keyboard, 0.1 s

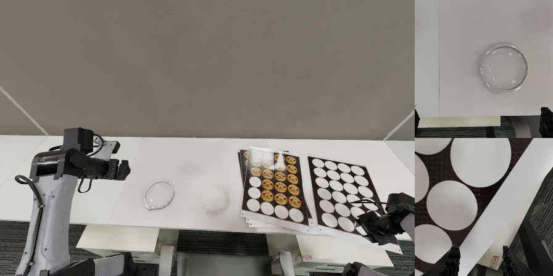R 609 779 204, 8 99 13, 26 10 -96, 36. L -350 532 346, 3 88 48, 100 0 -7, 94. Camera 856, -2 73 69, 100 2 0

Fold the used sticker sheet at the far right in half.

R> d2 f5 s2 k1 e3 j1 x4
